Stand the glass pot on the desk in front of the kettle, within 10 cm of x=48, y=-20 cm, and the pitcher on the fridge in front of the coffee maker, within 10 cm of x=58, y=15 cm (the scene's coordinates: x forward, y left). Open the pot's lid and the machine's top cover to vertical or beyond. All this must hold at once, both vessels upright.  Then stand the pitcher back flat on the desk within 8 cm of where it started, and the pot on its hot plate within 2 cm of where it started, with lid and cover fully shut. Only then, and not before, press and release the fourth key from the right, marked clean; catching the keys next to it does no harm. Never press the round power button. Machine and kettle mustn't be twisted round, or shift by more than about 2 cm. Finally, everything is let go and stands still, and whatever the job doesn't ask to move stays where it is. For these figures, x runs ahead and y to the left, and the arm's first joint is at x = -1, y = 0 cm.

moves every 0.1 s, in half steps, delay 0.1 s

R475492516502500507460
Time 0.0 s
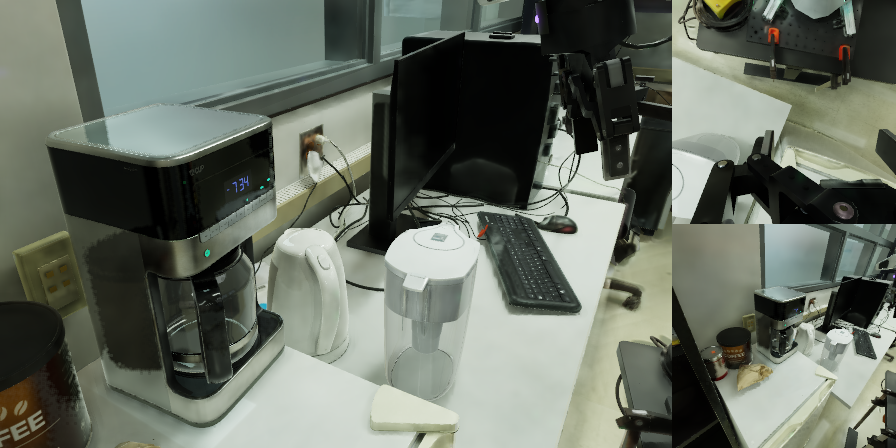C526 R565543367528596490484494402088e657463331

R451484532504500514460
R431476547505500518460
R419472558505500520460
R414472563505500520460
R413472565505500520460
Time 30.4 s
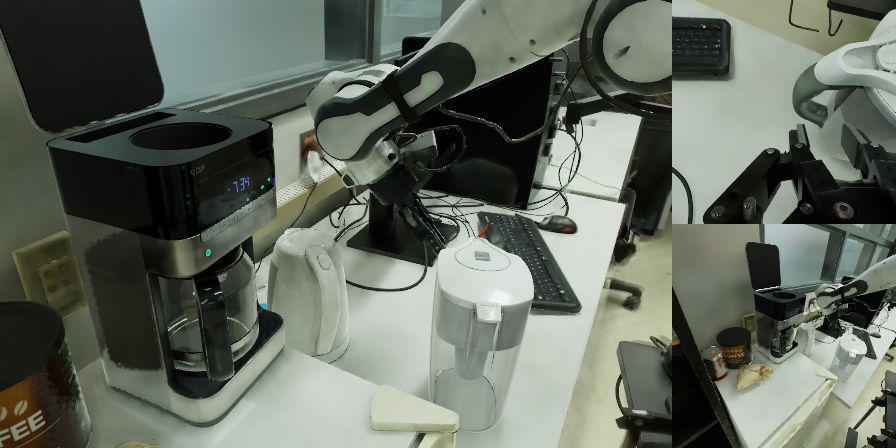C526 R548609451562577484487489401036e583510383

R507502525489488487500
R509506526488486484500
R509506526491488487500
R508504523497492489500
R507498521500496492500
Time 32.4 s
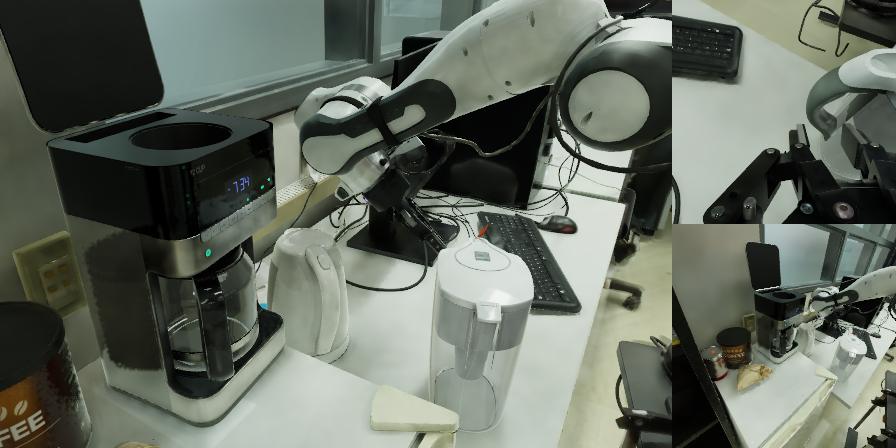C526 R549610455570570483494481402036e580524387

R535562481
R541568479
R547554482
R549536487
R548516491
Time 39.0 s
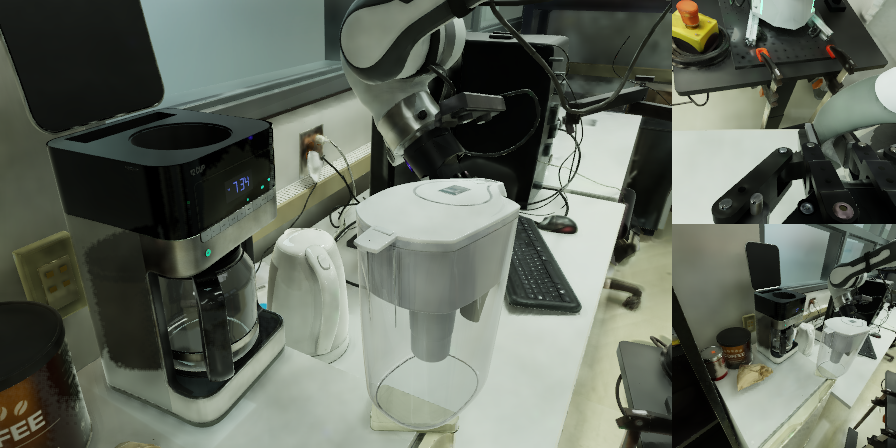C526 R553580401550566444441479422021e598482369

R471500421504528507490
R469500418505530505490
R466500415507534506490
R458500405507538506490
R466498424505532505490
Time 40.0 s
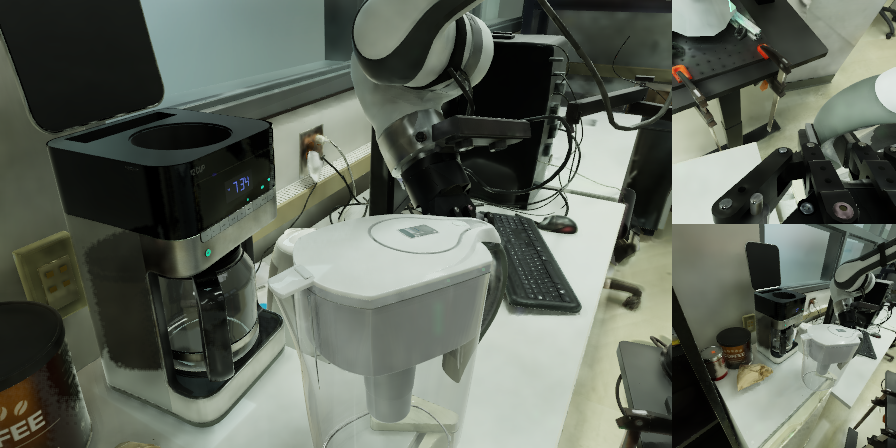C526 R543581370533567433422480441021e605473358

R451496424505542505490
R443496417505548505490
R452496434505540505490
R450494434505542504490
R446494433505546504490
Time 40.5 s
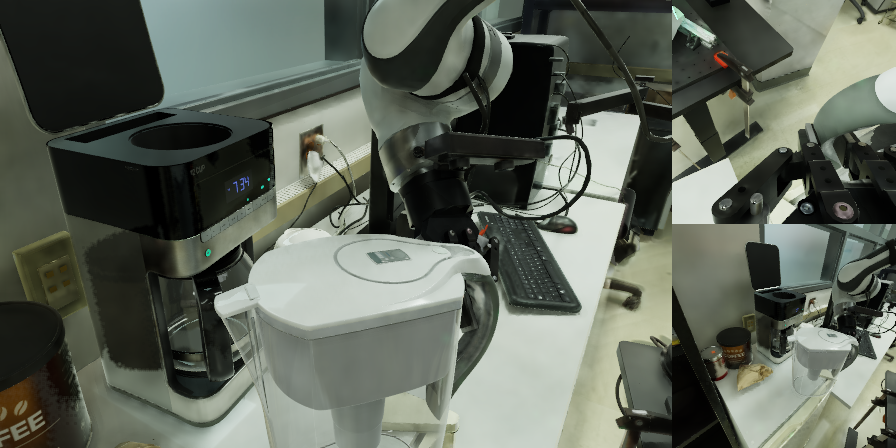C526 R538582357524567430414480452021e608471354

R436494426505552504490
R435494421505554504490
R438492426505552504490
R445490437505548504490
R451488453505542504490
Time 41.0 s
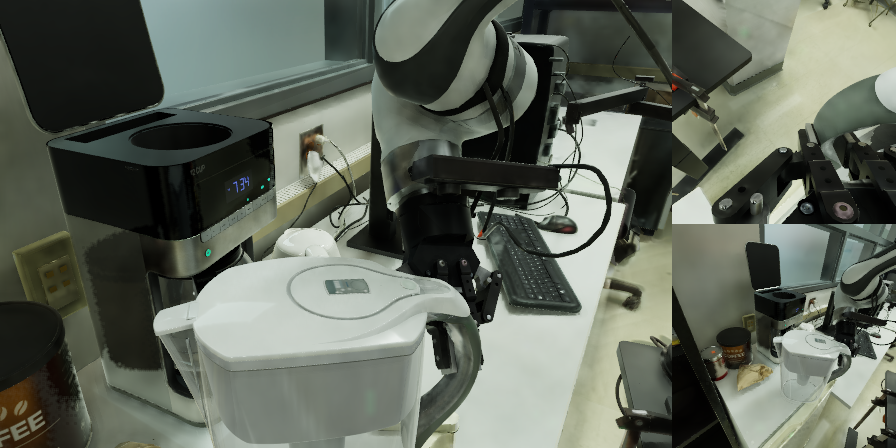C526 R530583342509568427407480470021e612468350

R460488472505536504490
R464496488503532503490
R468502497503530503490
R466506501503528505490
R466508503503526503490
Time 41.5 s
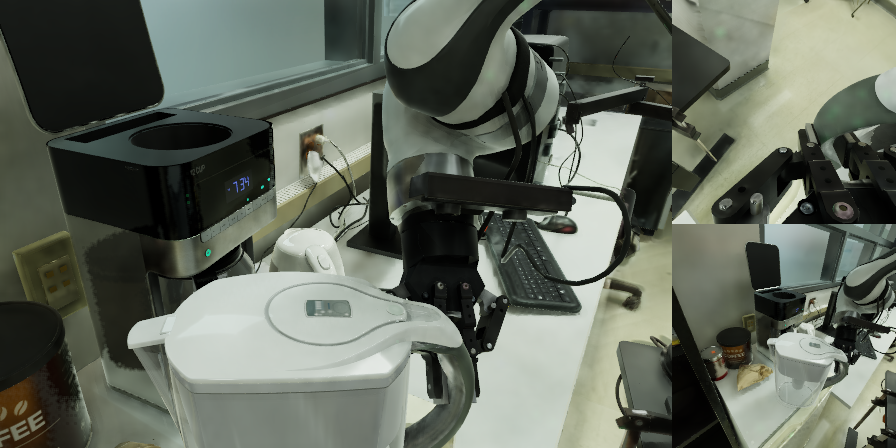C526 R527584335503568427404481479021e614467347

R466506503503526503490
R466506503503524503490
R464508502503524503490
R463508504503524503490
R465504507503522503490
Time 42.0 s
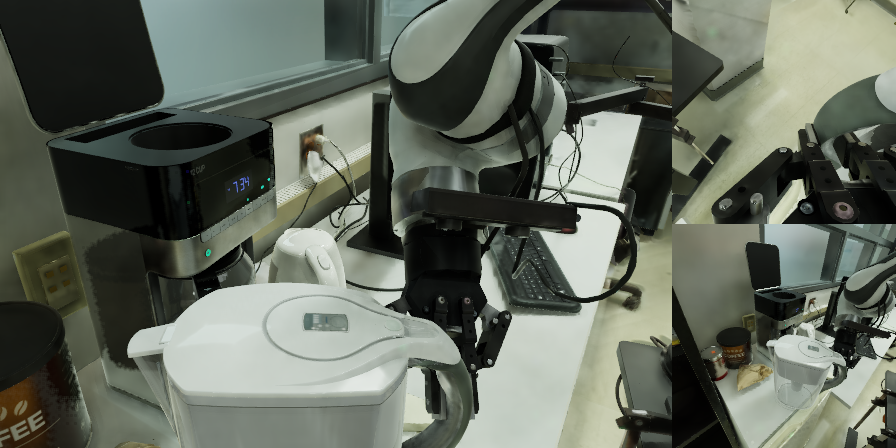C526 R526587333500568427404480482021e614467346

R466500511503520503490
R467498513503520503490
R466496515503520503490
R467496513503520503490
R473496513501516502490
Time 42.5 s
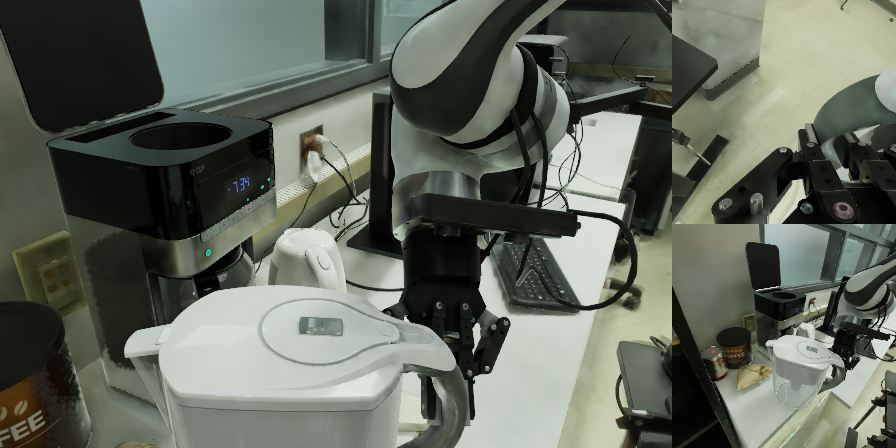C526 R525588332497568427403480485021e614467346

R485496510502510501490
R494496507502506501490
R499496504
R500496500
R502496499
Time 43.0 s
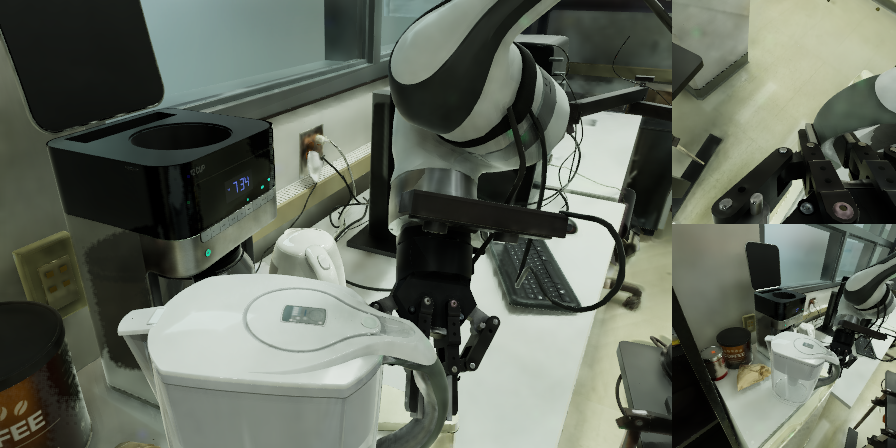C526 R522588334492569428403480491021e614467346

R502496499
R502496499
R504504501
R504512501
R502518501
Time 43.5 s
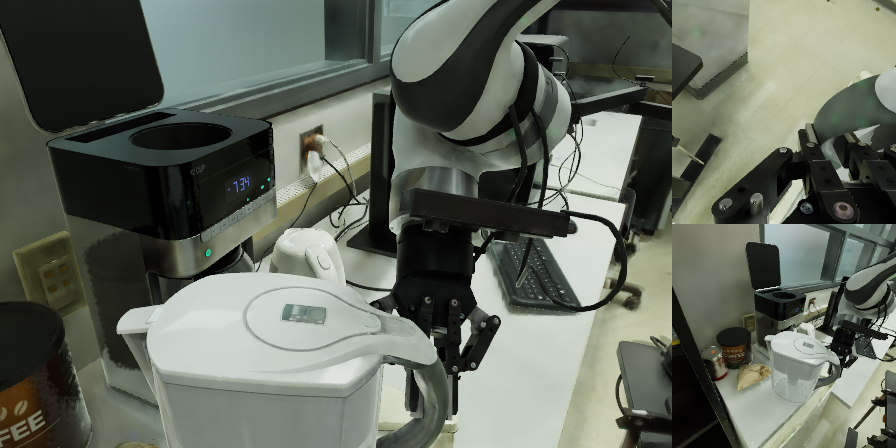C526 R522587334492569428403479491021e614467346

R500522500
R498526499
R498528499
R496528501
R496524501
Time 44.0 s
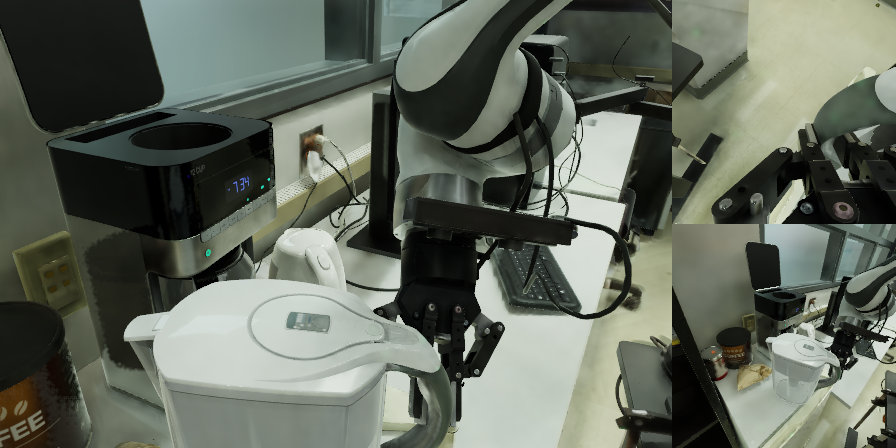C526 R523589334492570429402480492021e614467346

R494520500
R493516502
R493516502
R493516502497496503514
R493514502498496501511
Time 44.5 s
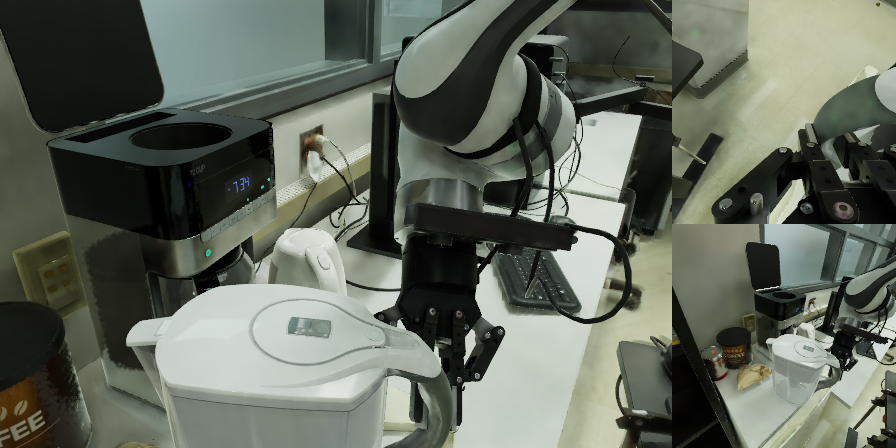C526 R523591333492570429402480492021e614467346

R493510502498498501511
R497510503499500496505
R504514501500500494500
R504516501500500494500
R504514501500500494500
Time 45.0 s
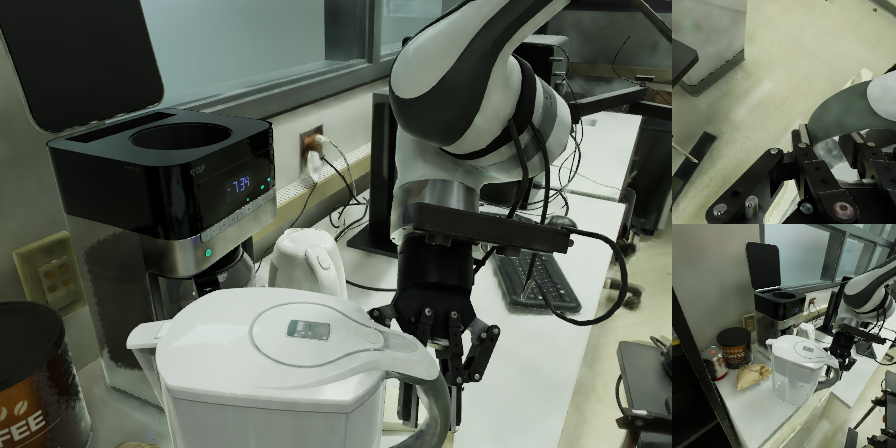C526 R522591333491569428403477490032e613467346

R504510501
R506508502
R506506502
R506504502
R506502502
